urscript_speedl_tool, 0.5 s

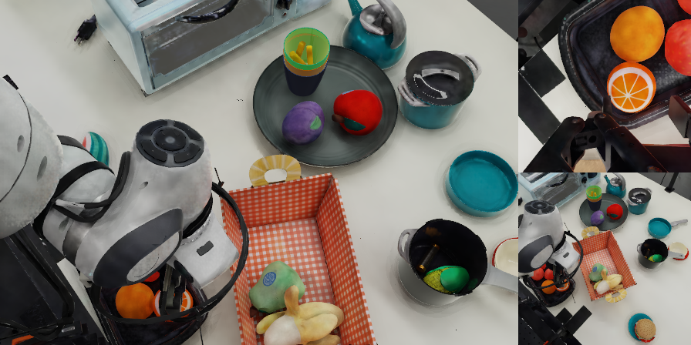R -121 891 267, -10 98 -15, 2 15 99, 59. Camera 960, 0 89 45, 100 0 0

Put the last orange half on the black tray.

speedl(in_tool([0.016, -0.024, -0.152, 0.00, 0.00, 0.00]), a=5)
rq_move(0)
